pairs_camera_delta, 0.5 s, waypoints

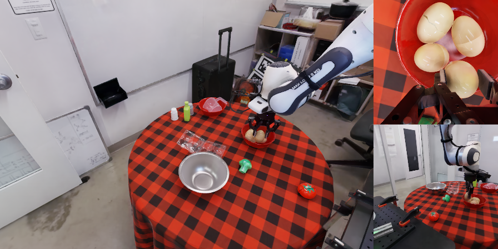R 341 51 910, 3 78 62, 96 14 -23, 46. Camera 699, -4 -78 -63

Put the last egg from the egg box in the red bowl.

position x=+2 y=+14 z=+12 rotation rx=+0.5 ry=-0.4 rz=-0.5 grip=-40
